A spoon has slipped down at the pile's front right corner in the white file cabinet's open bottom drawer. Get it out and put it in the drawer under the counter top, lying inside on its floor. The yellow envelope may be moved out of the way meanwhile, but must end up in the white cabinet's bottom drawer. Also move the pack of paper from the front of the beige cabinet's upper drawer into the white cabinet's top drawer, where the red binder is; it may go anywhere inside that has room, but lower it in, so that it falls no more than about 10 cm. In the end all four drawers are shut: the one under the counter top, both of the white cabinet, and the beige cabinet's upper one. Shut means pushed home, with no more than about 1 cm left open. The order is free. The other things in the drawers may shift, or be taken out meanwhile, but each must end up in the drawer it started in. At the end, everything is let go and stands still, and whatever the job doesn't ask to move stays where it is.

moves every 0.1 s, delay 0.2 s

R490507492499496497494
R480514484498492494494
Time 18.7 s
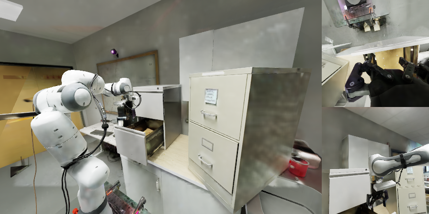C514 R434583476504600496430505571088e402515362

R471520476498489490494
R475517477499489490500
R477520476500489488493
R479524477500488488493
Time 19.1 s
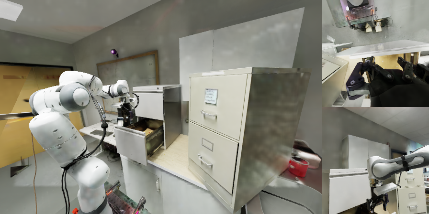C514 R426588472508599493425511565081e400515359

R479530477500487487495
R484526482500489489500
R486530485500490488494
R489533489500490488494
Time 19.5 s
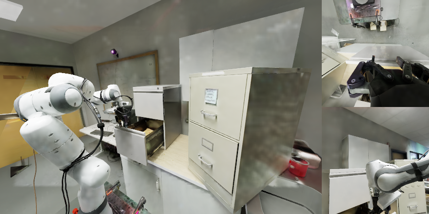C514 R420595467517598493420518558074e396516354

R488539491499490487493
R490532494500492489500
R490534497500492489495
R491536500500492489495
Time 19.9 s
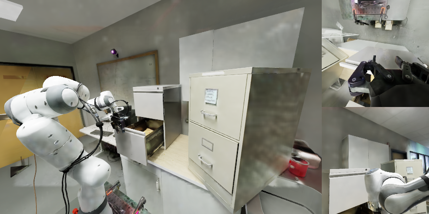C514 R415605464528596493417528548068e394516352

R491542502499491488500
R492537503499493490500
R491539505499493490495
R491541507499492490495
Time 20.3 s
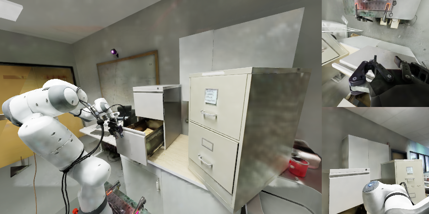C514 R412615463538592494417537541063e393516353

R491545508499491490495
R492539508499493492500
R493541509499494492495
R494542511499494492495
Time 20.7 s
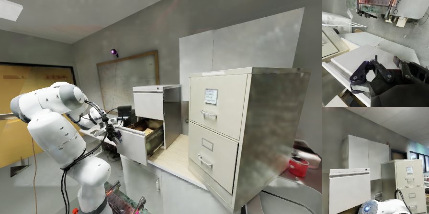C514 R409627463548588496418547532058e394516360

R493547512498493491500
R493541511498494493500
R491543512498494493500
R491544515498494493500
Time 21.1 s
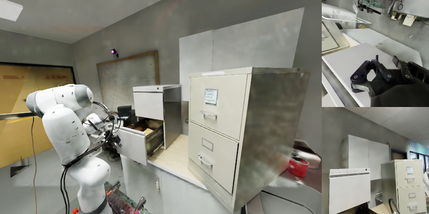C514 R407638464557582498421556525053e398516371

R491546516498493491500
R491539514497495493500
R489542514497495492500
R489543515497495491500
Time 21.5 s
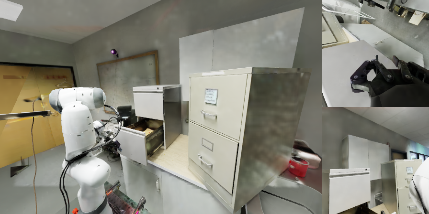C514 R406650466564577502424563518053e404518386

R490546516497494489500
R492540514498495491500
R493543515497495490500
R494544517498494489500
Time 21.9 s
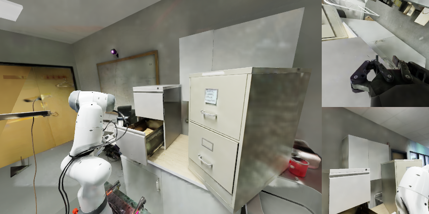C514 R403661468570571505429569511053e409526403

R494547519498493487500
R494540517498494489500
R495541518498494488500
R497542522498493487500
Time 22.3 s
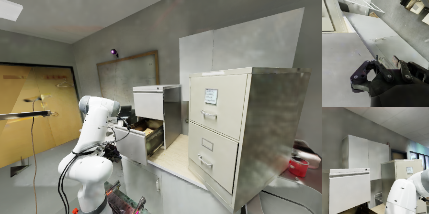C514 R402675471577564508436577502053e408538419

R498544525498491485500
R498536521499493488500
R499537523498492487500
R501536528498491486500
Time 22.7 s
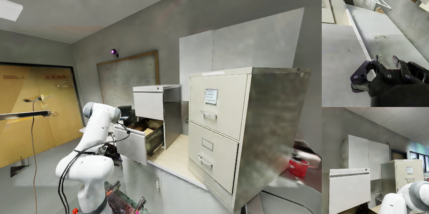C514 R401686475582555513445583494053e403551429

R503534532498490485500
R507531538496488483500
R510527542494487483500
R511521542494488484500
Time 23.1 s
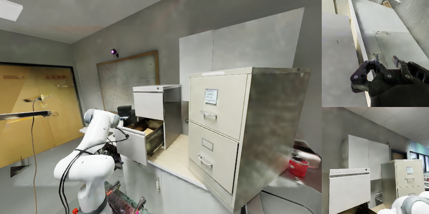C514 R402695480586547519454588490053e398562435

R512513539495489486500
R511505535495491488500
R509500531496492490500
R507497527497493492500
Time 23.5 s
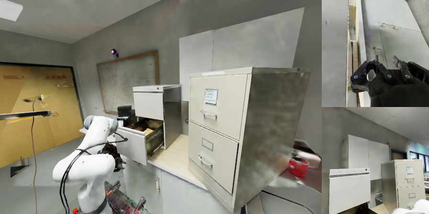C514 R406702491589536528469593480053e394573439

R505496523497494493500
R504496519498495493500
R503497517498495494500
R502498516498495494500
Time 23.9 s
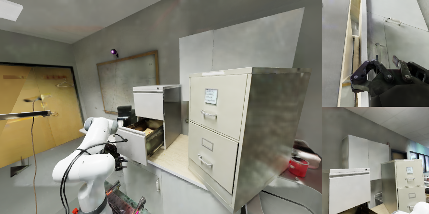C514 R409702496589533531474594476053e393575439

R502498516498495494500
R502498515498496494500
R502498513499497495500
R500498510499498496500
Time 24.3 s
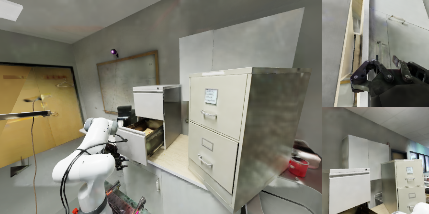C514 R410702498589531533477594474053e393576439

R499497508499498497500
R499497508499498497500
R499497507500498497500
R499497507500498497500
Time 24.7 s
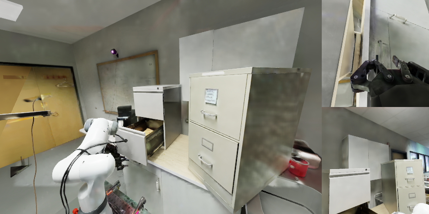C514 R410702499589530534479594473053e392577440

R499497506500498497500
R499499504
R500500502
hold
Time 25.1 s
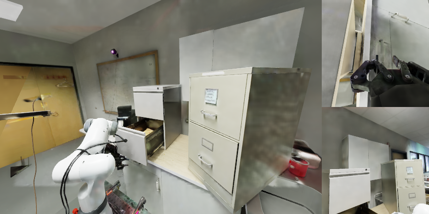C514 R410701501589528535481594473053e392577439

hold
hold
hold
hold
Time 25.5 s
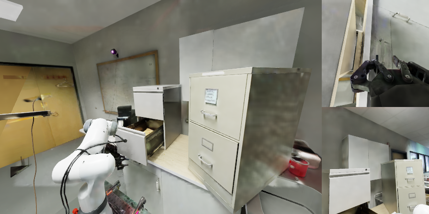C514 R410702501589527536482595473053e391578440

hold
R512504505499501501491
R523507509498501502491
R525508510498500502493
R527512510497500503500
R524514509497500504500
R520514508497501504500
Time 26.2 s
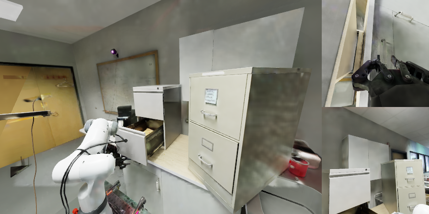C514 R416702504590526535484595472044e393578440

R515513507498501504500
R510511505498500504500
R507511504499500504500
R507511503499500504500
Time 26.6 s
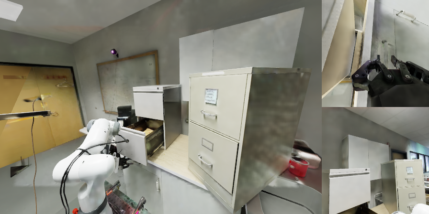C514 R422703506590527534483594471044e396579441

R508511503499500504500
R509511504499500504500
R510511504499500504500
R508510503499500504500
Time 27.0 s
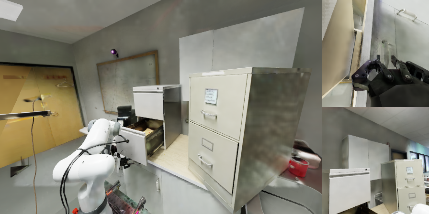C514 R424704507590527535483594471044e397579441

R505509502499500504500
R502508501499501504500
R501508501499501504460
R500508500499500504460
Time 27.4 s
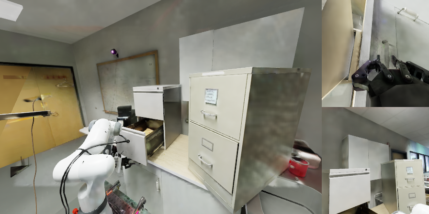C514 R426705507590527535483594471044e398580441

R501506499499501503460
R501504499499501502468
R501502499499500501478
R499501499499500501488
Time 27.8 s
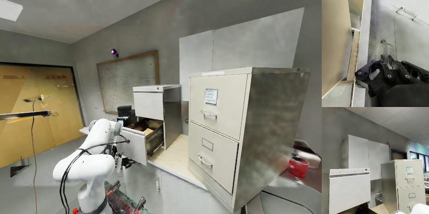C514 R426706508589529535480594471017e398580441

R499501499499500501488
R499501499499500501488
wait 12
R494502491496500503490
R488502483493500505490
R480502470487500509490
R472503457482500513490
R472503458483500512490
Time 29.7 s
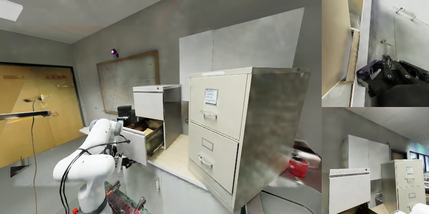C514 R426706508589531534480593469012e399579441

R467503450482500514490
R464503446480500515490
R468504451482500513490
R466504448483501514490
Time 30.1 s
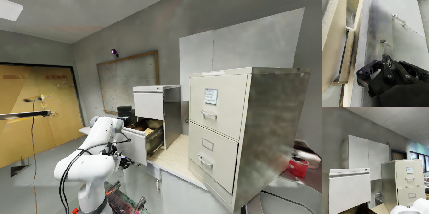C514 R421706500585544528471584455012e403572440

R464504446483500514490
R465505447484500512490
R463505443485500511490
R461505441487500510490
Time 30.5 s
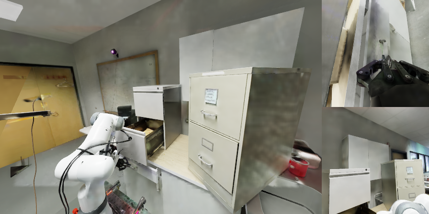C514 R415706492581555522464575445012e405566438

R463505443488500509490
R462505441489500509490
R463505442489500509490
R464506445490500509490
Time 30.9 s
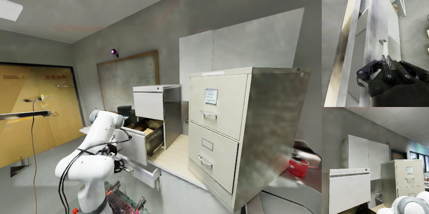C514 R407706479577562516459567438012e406562436

R471506455492501507490
R474506459492501507490
R477506463493501506490
R478506465494501506490
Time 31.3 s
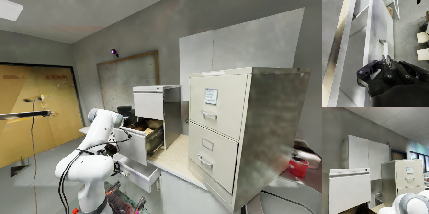C514 R401706471575565512457562434012e405560435

R479506467494501506490
R480506468494501506490
R482506470494501505490
R482506471495501505490
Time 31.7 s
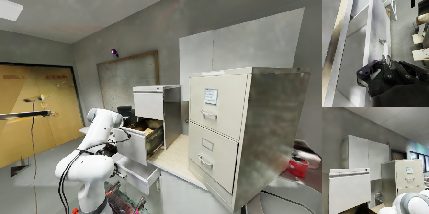C514 R398706466574567511456559433012e404559435

R483506472495501505490
R483506472495501505490
R484506474495501505490
R486506477496501505490
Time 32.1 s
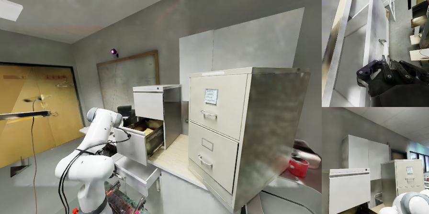C514 R396706463573568509455557432012e404558434

R488506479496501504490
R489506481496501504490
R489506481496501504490
R489506481496501504490
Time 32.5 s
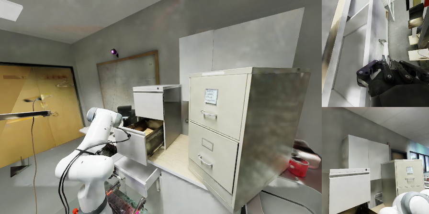C514 R395706462572569509455556431012e404558434

R489506481497501504490
R489506481497501504490
R489506481497501504490
R494503491498500502526
R500500500500500500526
R491492499500500500526
R486482498500500498518
R482472495501501498508
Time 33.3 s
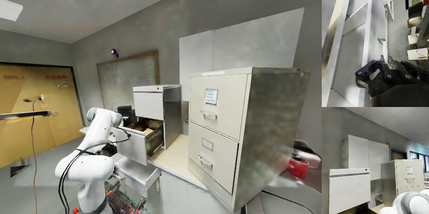C514 R393707462571570509454555431030e404558434

R480463493501502498500
R491442493504507500500
R502424494506512502500
R514410493507515504500
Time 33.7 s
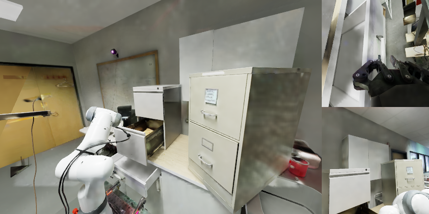C514 R386702463568573508450554432038e404553431

R520427492506512502500
R525427489507512504500
R525428485507514505507
R524421483508516507507
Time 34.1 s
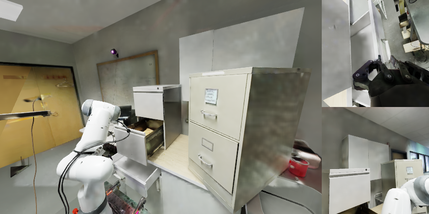C514 R385683465565576504440554442038e407541422

R526413485509517507513
R524433485507512503506
R526432484508513503506
R525432482508514504506
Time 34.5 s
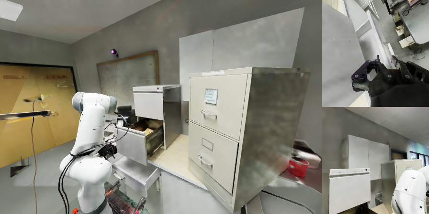C514 R388664465556583498426550455049e408526404

R526425483509517506507
R529417486511518506512
R531414487512519506507
R531415488512520507513
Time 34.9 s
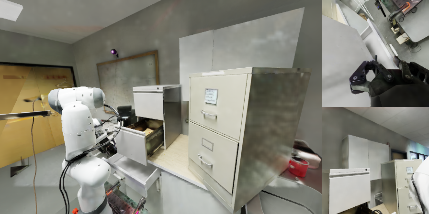C514 R393642465548588495415545472059e400517378

R531417487511521507507
R530421488509522509514
R528424490509523510508
R528429497508523512514
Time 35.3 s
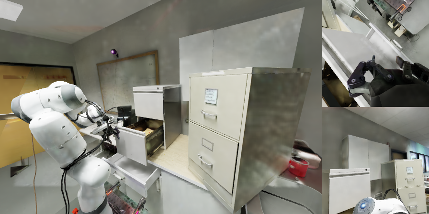C514 R403617467540592500408540495073e392516357

R529434502508524513507
R533444510507524514506
R537453517507525515500
R536470521506523514500
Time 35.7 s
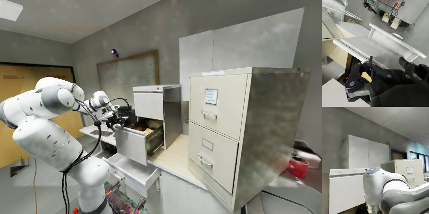C514 R412598470532595503406531516087e391517350

R533485523505522513500
R527497524503521512500
R524508527503520511500
R523514530504519510500
